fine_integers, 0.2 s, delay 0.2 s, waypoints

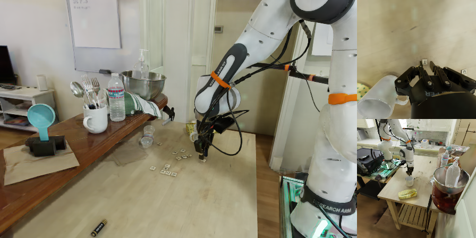R 414 -158 29, -3 2 -100, 21 98 1, 31. Camera 209 639 517, 36 -86 -37, -92 -40 4
41418,-15847,2946,-3217,-30956,-251,3115

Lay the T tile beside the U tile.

41023,-15754,1878,-3358,-31162,-98,3079
